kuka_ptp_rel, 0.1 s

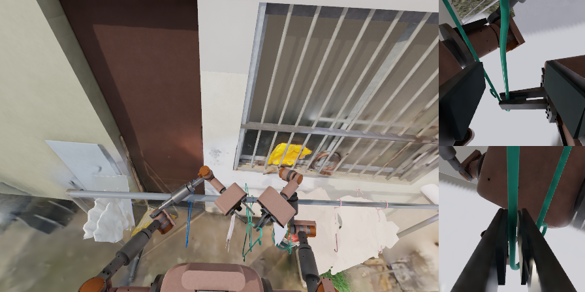R joints 162 -78 -102 -88 140 106 135, 230 -174 1749, -69 70 -17, -63 -70 -33, 7. L joints -150 -107 140 -62 -129 82 -92, 305 -154 1672, -77 -64 8, 62 -71 32, 46. Camera -49 -1 2470, 71 -2 -71, 1 -100 4

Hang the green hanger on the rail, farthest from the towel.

R: PTP_REL {A1 -0.08, A2 -0.24, A3 0.30, A4 0.04, A5 -0.16, A6 0.20, A7 0.08}
R: GRIP(0.0)
L: PTP_REL {A1 0.04, A2 0.01, A3 0.02, A4 0.04, A5 0.03, A6 0.01, A7 0.06}
